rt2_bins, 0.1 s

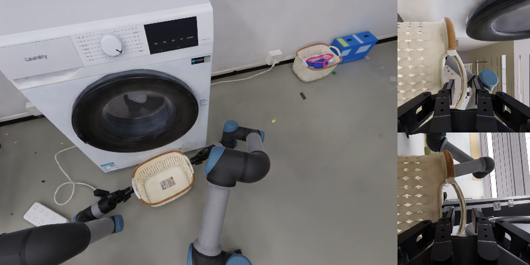R 514 -203 159, -29 91 30, 7 -30 95, 28. L 451 125 158, 18 -94 29, -5 29 96, 28. Camera 78 -111 1196, 49 -14 -86, -28 -96 0

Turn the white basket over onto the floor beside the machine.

0 127 130 129 128 128 128 172 128 126 129 128 128 128 171
